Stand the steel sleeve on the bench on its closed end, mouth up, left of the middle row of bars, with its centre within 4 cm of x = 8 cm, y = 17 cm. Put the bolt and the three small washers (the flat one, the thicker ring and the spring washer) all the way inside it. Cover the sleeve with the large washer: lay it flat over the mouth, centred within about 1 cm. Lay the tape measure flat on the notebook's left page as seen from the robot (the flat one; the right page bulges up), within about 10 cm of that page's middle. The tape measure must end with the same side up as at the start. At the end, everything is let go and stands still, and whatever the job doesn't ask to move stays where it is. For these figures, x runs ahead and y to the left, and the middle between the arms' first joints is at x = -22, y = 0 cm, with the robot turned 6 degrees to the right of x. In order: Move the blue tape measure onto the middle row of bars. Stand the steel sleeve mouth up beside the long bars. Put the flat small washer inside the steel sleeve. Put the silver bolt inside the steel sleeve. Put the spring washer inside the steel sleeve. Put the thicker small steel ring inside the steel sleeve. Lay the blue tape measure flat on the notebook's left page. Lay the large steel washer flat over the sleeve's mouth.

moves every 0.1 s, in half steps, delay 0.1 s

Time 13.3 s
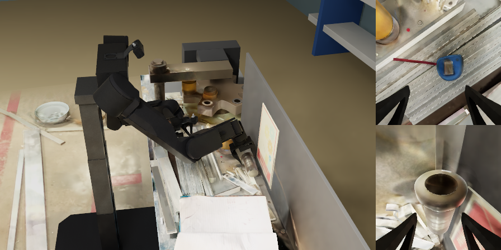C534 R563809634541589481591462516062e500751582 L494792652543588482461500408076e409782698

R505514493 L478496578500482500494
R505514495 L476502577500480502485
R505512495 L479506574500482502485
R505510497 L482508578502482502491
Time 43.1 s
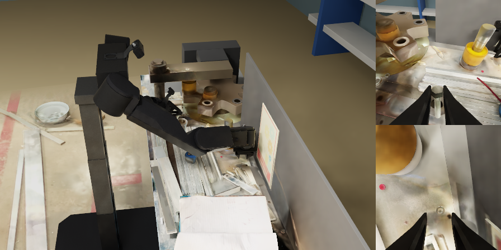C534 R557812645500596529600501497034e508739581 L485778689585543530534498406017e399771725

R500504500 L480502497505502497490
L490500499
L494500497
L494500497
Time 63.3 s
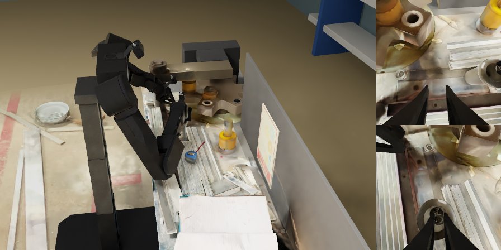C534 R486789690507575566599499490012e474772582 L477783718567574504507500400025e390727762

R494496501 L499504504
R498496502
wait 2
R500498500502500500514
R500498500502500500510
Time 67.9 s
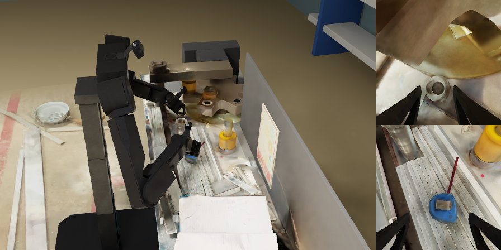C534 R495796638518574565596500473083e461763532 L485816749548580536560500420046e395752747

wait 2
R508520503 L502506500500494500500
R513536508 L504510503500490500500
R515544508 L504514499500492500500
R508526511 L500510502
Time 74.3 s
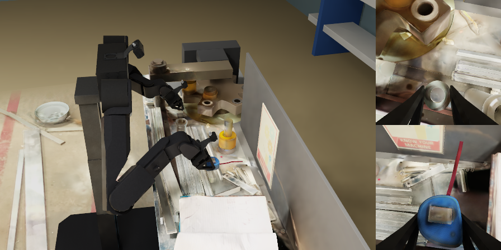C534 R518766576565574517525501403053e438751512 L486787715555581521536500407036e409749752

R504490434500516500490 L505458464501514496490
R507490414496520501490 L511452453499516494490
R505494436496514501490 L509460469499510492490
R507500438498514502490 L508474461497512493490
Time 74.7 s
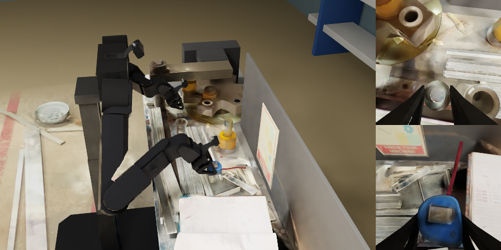C534 R520763565567573511515501401053e434747509 L487782708557580518529501404036e414750752

R505504428497516504490 L503482450499514496490
R508504408495520503490 L509480441499516496490
R506502432496514501490e475484488 L508482459497510495490
R506508434498516502490e475490494 L507486469497508493490
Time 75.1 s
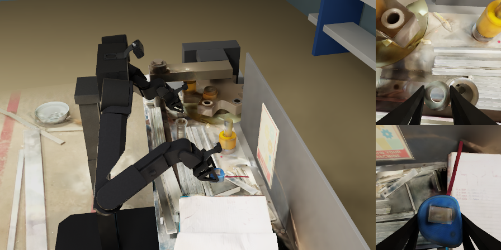C534 R522763553568573504505501400053e429744506 L487782699557581513521501402036e417753749

R505514428500518502490 L505492468499510496490
R505520414499520504490 L504498460498514498490
R501518437497514506490 L508494475499508496490
R503524442497514504490 L506500485499506496490
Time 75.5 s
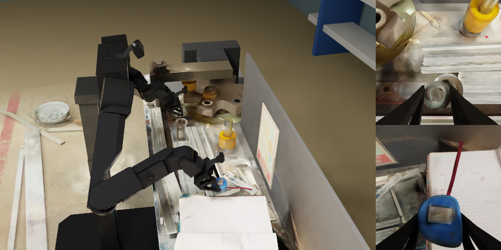C534 R523766541568574497495502400053e425742506 L487783693558581508514500401036e419756747

R503532442498514502490 L508506487501508496490
R499540437499518504490 L502512486500506498490
R495536453501514506490 L501508490500504498490
R494534473501510504490 L499508494
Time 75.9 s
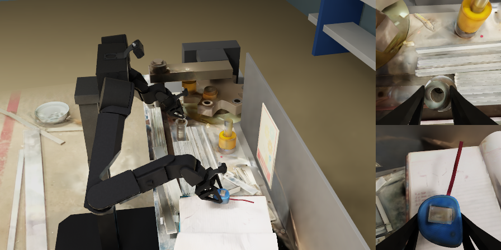C534 R525770533567573491486501401053e423743506 L488785690560579506510500401036e419757746

R495532481500506502490 L498506500
R492534489 L498506500498502500490
R492532489499504506490 L496506499
R492528489499504506490e493512509 L495504505
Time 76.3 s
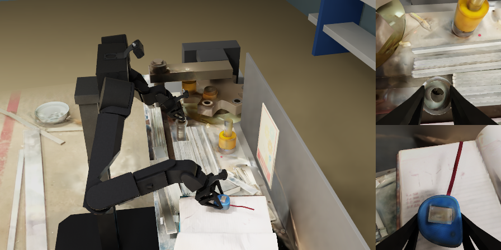C534 R525774531568573490483501401053e422745507 L489787689561579505509499400036e419757745

R493526493e493514509 L495504505
R495524493500504502490 L495504505500502500490
R498520490 L495504503
R497516491500504502490 L495502507
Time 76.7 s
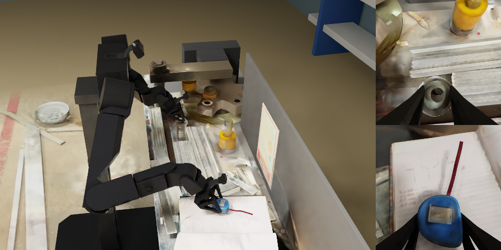C534 R525778530567573488482501402053e421747509 L489788688561579503507499400036e419757745

R495512493 L495500507
R496506497 L495498507
R499504496 L497498508
R499504496 L497498508
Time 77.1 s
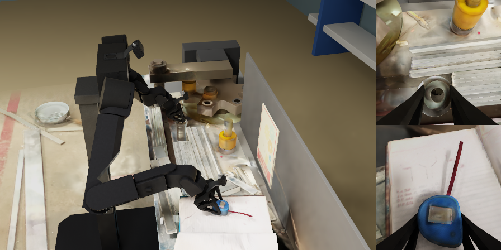C534 R524779530566574488481501402053e421747509 L488788688561579504507499400036e419757745

R499504496 L497496508
R499502496 L497496508
L499496506
L499496504
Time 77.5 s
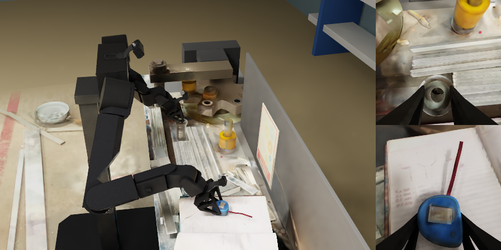C534 R524779529566574488481501402053e421747509 L488789689560580504508500400036e418757746

L500496500
hold
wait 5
R500500500500500500528 L498506498
R500500500500500500528 L496512497
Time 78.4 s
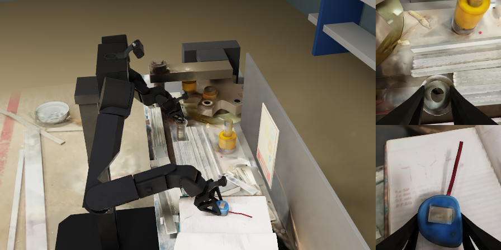C534 R524779529566574488481501402054e421747509 L488788689561579504508500400036e418757746

R500500500500500500525 L494516497
R500500500500500500506 L496514497
L498510500
L500508500
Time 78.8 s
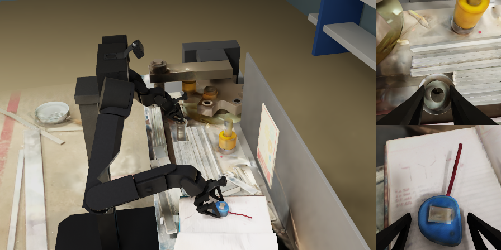C534 R524779529566574488481501402079e421747509 L487789689561579504507499400036e417757746

L500508500
L500508500
L500508500
L500506498
L498504498
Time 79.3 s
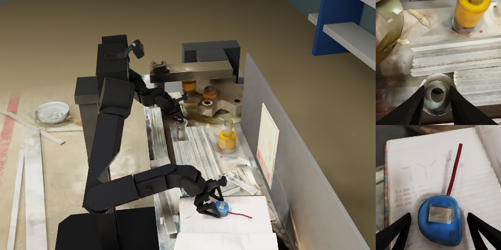C534 R524779529566574488481501402079e421747509 L487790690561579505508500400036e417757746

hold
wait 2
L500500498500500500521
L500500498500500500521
L500500500500500500519
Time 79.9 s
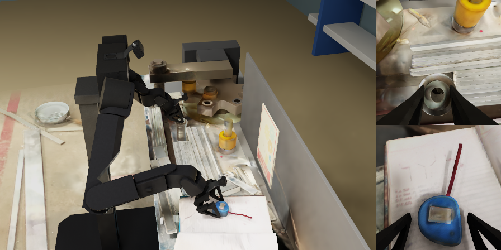C534 R524779529566574488481501402079e421747509 L487790689561579504508499400051e417757745

L500500502500500500505
hold
hold
R490478502 L496480501
R479456505 L494460501
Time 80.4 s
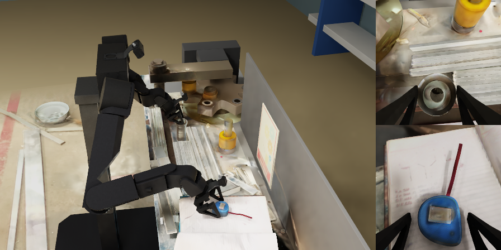C534 R524780529565575487479501402079e420747509 L487790689559580505508500400055e417757745

R472436510 L494442497
R472428510499496496500 L491434495499502494500
R472432514 L481422495499502494500
R472434512 L469414493499504494500
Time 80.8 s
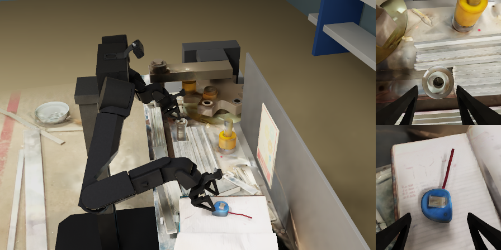C534 R518768529565575486479500402079e418743507 L482780689558581506509501400055e418757746

R482456512 L481440493497504493500
R493480509 L497472495497504495500
R495496507 L502492500
R495498507 L504492503
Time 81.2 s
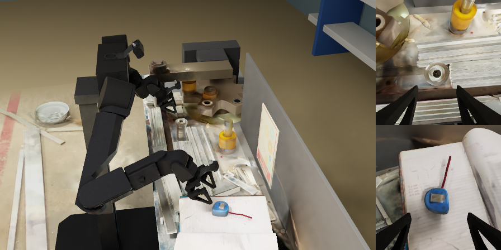C534 R517763530566574486480500402079e417741505 L479774688560580504508499400055e418756746

R495498507 L506492503
R495498507 L506492503
R497498504 L506492501
L504494501
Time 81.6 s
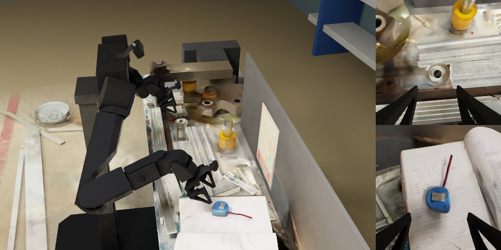C534 R516763531566574487481500402079e417741505 L480773689560580505508500400055e418756747

hold
hold
hold
hold
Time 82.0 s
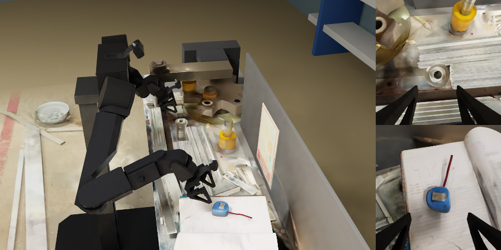C534 R516763531566574487481500402079e417741505 L480773689560580504508500400055e418756747

hold
hold
hold
hold
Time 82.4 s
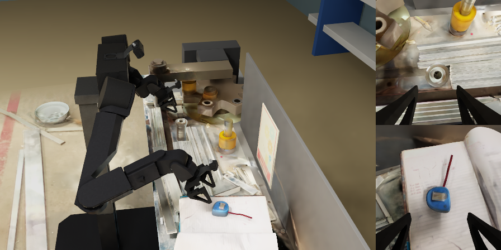C534 R516763531566574487481500402079e417741505 L480773689560580504508500400055e418756747

hold
hold
hold
hold
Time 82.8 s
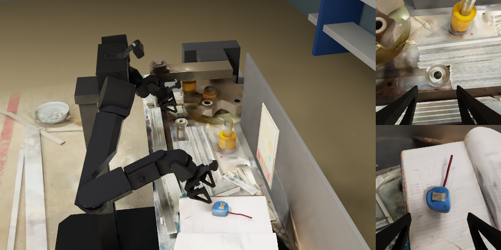C534 R516763531566574487481500402079e417741505 L480773689560580504508500400055e418756747

done
